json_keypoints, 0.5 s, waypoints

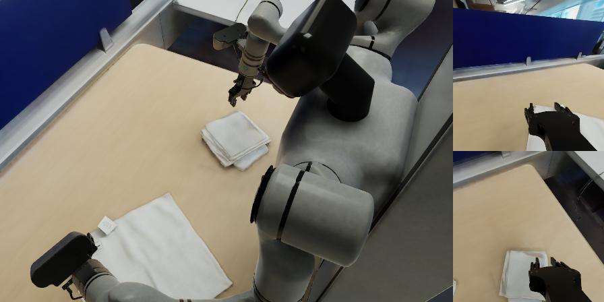R 306 -285 101, 22 -7 -97, -40 -92 -3, 38. L 423 319 135, 79 -23 -57, -27 -96 1, 64. Camera -9 432 878, 27 -54 -80, -90 -44 0
{"right": {"points": [279.6, -277.3, 218.3, 317.3, -259.0, 102.2, 294.4, -311.8, 100.7]}, "left": {"points": [328.2, 345.9, 203.8, 411.8, 278.1, 136.0, 434.2, 359.2, 134.8]}}

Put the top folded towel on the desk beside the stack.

{"right": {"points": [247.4, -260.6, 204.1, 275.4, -242.8, 85.2, 249.3, -293.8, 85.3]}}
